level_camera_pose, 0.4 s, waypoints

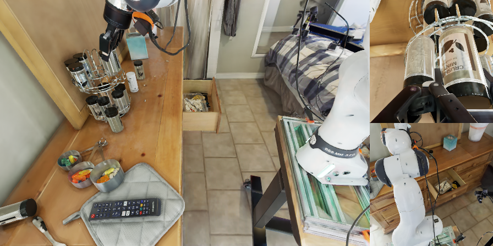R -260 242 598, -48 87 6, -13 0 -99, 44. Camera 485, -1 69 73, 100 2 0
R435561399452587506487500401044

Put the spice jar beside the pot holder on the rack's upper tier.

R434562399450587507486500401004
